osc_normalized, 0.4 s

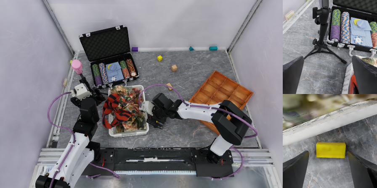R 197 -18 26, 10 51 -85, 97 -23 -2, 69. L 283 329 183, 91 35 -21, 39 -90 18, 84. Camera -155 38 960, 49 3 -87, 1 -100 -2

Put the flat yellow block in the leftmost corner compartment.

[0.002, 0.001, -0.004, 0.002, 0.002, 0.001, -0.62, 0.000, 0.000, 0.000, 0.000, 0.000, 0.000, -1.00]
